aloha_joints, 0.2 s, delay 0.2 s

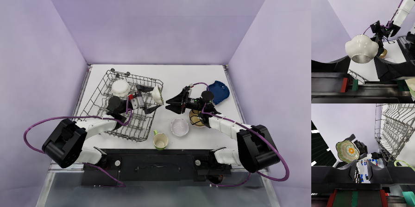R joints 17 78 31 42 -56 95, 250 -55 243, 28 96 -4, -16 1 -99, 37. L joints -33 83 33 68 43 10, 270 0 280, 21 -95 24, -87 -29 -39, 82. Camera -111 12 857, 51 0 -86, 0 -100 0
[-0.573, 1.440, 0.578, 1.192, 0.754, 0.181, 0.90, 0.303, 1.361, 0.536, 0.741, -0.970, 1.663, 0.41]

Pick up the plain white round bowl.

[-0.408, 1.195, 0.630, 0.519, 0.857, 0.417, 0.76, 0.282, 1.231, 0.711, -0.032, -0.884, 1.246, 0.41]
